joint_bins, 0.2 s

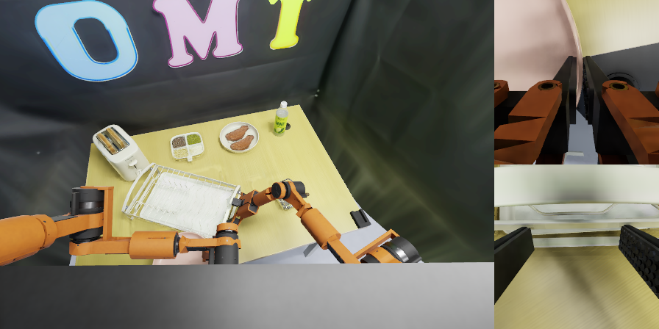R joints 128 -99 -119 -36 37 56 -59, 444 50 70, 15 47 -87, 95 -30 0, 72. L joints -123 -94 1 82 147 99 -90, 247 110 122, 0 22 -98, 2 -98 -22, 5. Torso joints 176. Base. Camera 58 2 983, 57 -2 -82, -1 -100 1

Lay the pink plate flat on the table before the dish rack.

125 134 128 114 129 135 128 125 129 126 130 122 129 126 128 0 128 128 128 128
